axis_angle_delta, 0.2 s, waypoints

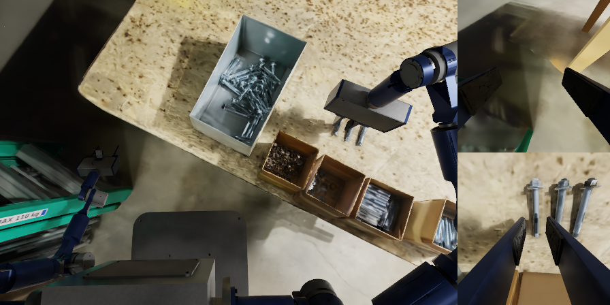R 496 -493 39, 7 -3 -100, -42 -91 0, 27. L 575 393 -522, 75 2 -66, 1 -100 -2, 86. Base. Camera 258 -179 735, 22 0 -97, -2 -100 0

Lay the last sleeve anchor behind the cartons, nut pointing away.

right position: 0.7 1.1 1.0; rotation: 0.13 -0.33 0.94 4.0; gripper: 2.7
